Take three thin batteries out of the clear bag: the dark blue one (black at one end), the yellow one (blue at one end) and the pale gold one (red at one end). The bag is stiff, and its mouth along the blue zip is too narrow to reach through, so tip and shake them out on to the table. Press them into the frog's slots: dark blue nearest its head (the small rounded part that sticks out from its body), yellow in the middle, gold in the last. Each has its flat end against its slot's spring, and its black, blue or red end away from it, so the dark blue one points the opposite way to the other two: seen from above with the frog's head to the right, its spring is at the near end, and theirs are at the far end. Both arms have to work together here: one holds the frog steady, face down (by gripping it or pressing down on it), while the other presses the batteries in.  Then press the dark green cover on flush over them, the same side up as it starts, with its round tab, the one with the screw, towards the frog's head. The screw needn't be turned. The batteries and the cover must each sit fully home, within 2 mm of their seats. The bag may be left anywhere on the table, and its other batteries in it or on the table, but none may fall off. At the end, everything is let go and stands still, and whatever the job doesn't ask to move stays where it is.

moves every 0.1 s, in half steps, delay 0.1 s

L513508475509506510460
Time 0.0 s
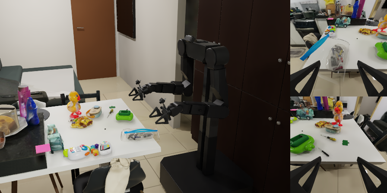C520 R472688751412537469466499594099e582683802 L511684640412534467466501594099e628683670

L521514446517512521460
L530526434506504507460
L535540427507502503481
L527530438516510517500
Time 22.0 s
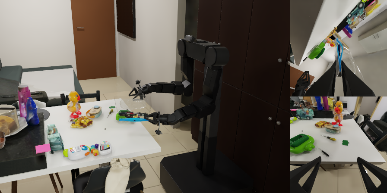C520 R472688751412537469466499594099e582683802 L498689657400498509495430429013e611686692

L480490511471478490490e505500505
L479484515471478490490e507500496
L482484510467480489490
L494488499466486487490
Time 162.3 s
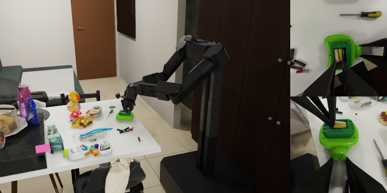C520 R466705713490559420401500512034e524662802 L468693693474596508517497599016e545637647

L471470488497498507500
L475472487497498505500
L477474491497498505500
L477474491499496504500
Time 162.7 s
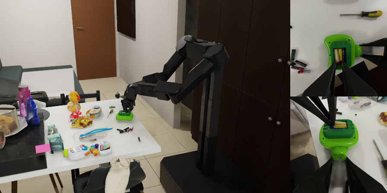C520 R466705712490558420401500513034e524663801 L468693692474596507518497598016e545636647

L478474493499496506500
L476474493497496507500
L483478496
L497494507
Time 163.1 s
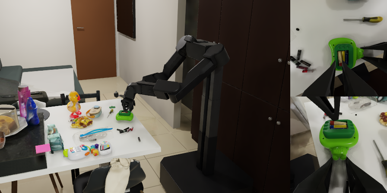C520 R466705712490558419401500513034e524663801 L466691690472596506515499599016e544635647

L504506507
L504502507
L503502503
L501500504
hold
L503504505502502500484
L504506509502502498484
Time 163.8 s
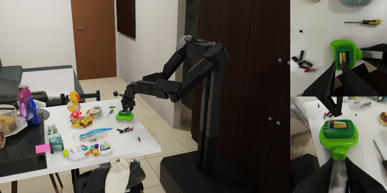C520 R466705712490558419401501513034e524663801 L464689690471596505515499599011e543634646

L507510511502502498495
L509514514
L509512514
L509514514501502496500
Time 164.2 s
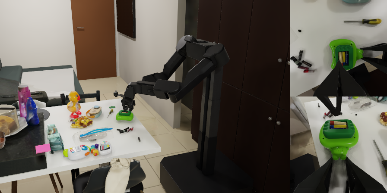C520 R466705712490559420401501513034e524663801 L465690690472596506515498599000e544634646

L509512512
L507512513
L507510515
L505506513e497494503
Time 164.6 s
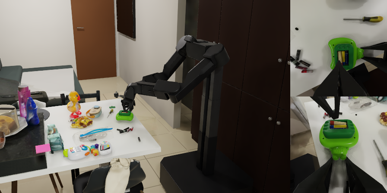C520 R466705712490559420401501513034e524663801 L466692690473596506515498599000e544635647

L503502512e494492501
L504502507
L504504507
L501500506
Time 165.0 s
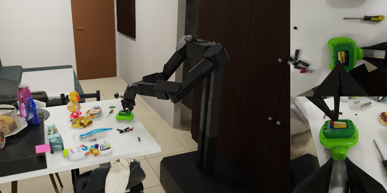C520 R466705712490559420401501513034e524663801 L466693691472596506514498599000e544635647

L501500506
L501500506
L501500506
L501500504
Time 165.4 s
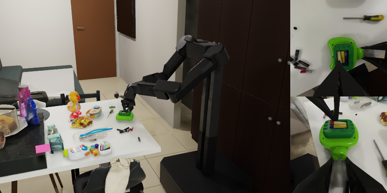C520 R466705712490559420401501513034e524663801 L466692691473596506515499599000e544635647

L501500504
L499498504
L499498504
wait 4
L507510505502500498500
L513518503503500495500
L513518503
L517524504
L519530504503500493500
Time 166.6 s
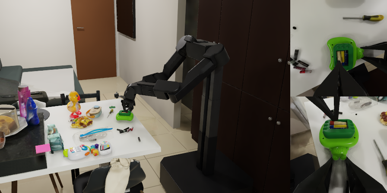C520 R466705712490559420401501513034e524663801 L466693691473596506515498599000e544634647

L524534505503500493500
L526540506502500491500
L526542506502500491500
L526542506502500491500
L527540508502500491500
L527540508502500491500
L523538509502500491500
L520536508503500493500e503508503
L520536508503500493500e501506504
L520534508498504492500
L521532503500502492500
L520528506500502492500
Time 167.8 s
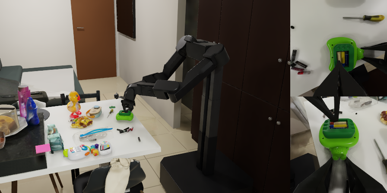C520 R466706713490559420401501513034e524663801 L466694691473596507514497599000e543634647

L520528508501502494500
L520528508501502494500
L520528506500502492500
L519528504500502492500
L520528506501502494500
L520528506501500494500
L520528506501500494500
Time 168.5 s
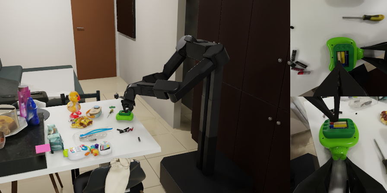C520 R466706713490559420401501513034e524663801 L466694691473596507514497599000e543633647

L523534503500500492500
L527540502500500492500
L527542502500500490500
L527542502502500489500
L525540502502500491500
L526540504500500492500
L526540504500500492500
L526540504500502492500
L526540504500500492500
L526540504500500492500
L526538504500500492500
L526540504500502492500
L526538504500502492500
R500500500500500500540 L510514500499502496500
R500500500500500500540 L495488495498502500500
R498504502502500498535 L483470489497500505500
R499506506503502497515 L472454484496500509500
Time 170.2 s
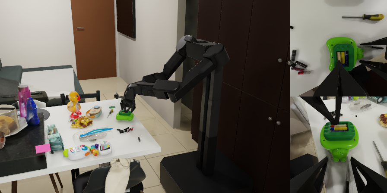C520 R467704712490558419401500512069e524663802 L466693692474596507515497599000e543633647

R498500509 L465444479494498512500
R501480520 L479450470496498509500
R504464534 L505470466497498505500
R481466553502506500500 L533486445
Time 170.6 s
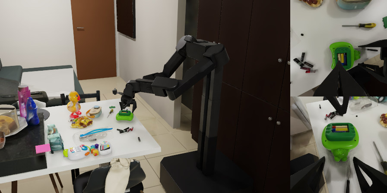C520 R467702712491559420401501512077e524662802 L463686692470595507517498599000e542629645

R462478566508510498500 L547490418
R458484559510510498500 L551498408496494501500
R449482555510512498500 L552498421
R439478557508514498500 L550490433
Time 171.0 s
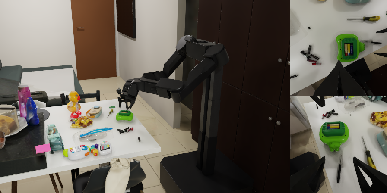C520 R462697722488562423401501516077e524660808 L471683683470595506517499599000e548629636

R436484562510516498500 L550488429
R435500566512518497500 L549490419
R437512564511516495500 L554492420
R440518563511514495500 L553490424
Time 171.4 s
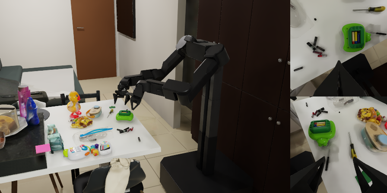C520 R452694730482567427403501524077e520656810 L480682674469595506517499598000e557629626

R443526564511516495500 L531492448e538482459
R450532561511514495500 L511496467e517480478
R459534554511512495500 L503498479
R466528547509510496500 L499490476
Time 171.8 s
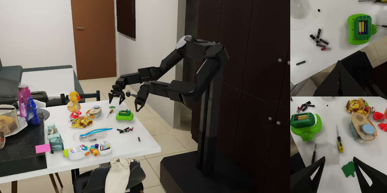C520 R442696738477570432405500532077e516651810 L486682669470595506517499599000e563628620

R476522538507508496500 L498490474
R481522533507506496500 L498494474
R484522530508504498500 L499496476
R486520528505504497500 L498496482e502482491
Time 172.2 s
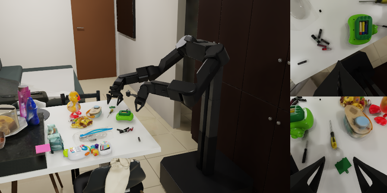C520 R437700743475572435407500536077e513648809 L486682667470595505516500599000e563627620

R487518525505504497500 L498498490e499482494
R489518525505506497500 L501498494
R494518518 L502504498
R499520513 L502504502
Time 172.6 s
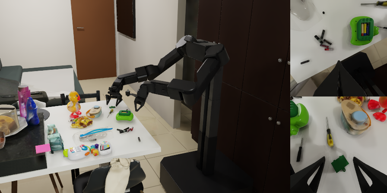C520 R436702745475573436407500537077e512647808 L485680666469595505516500599000e563625619

R499522513 L502504500
R500516508 L502504500
R500510508
R499506506
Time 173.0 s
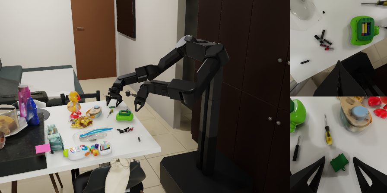C520 R435704746475573437407500538077e511646808 L486681666469595504515500599000e563625619

R499506504
R499506504
R499506506
R497504507
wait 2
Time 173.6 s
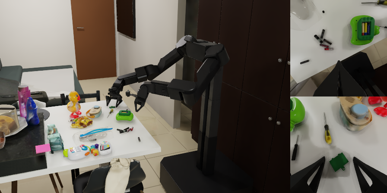C520 R435705747475574438408501538077e511646808 L486681666469595505515500599000e563625619

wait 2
R502504502
R504506501500498502500
R506508501
R506510501
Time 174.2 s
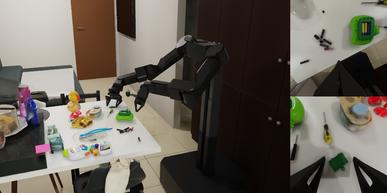C520 R435705747474574438407500538077e511646808 L486681666469595505515500599000e563625619

R506510501
R509512502
R509512502
R509512502
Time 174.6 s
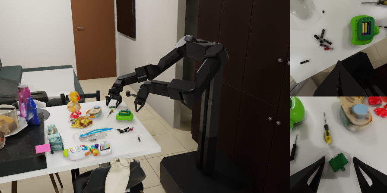C520 R435705747474574437407499537077e511646808 L486681666469595505515500599000e563625619

R509512502
R509512502
R509512502
R509512502
R509510502
R504506501
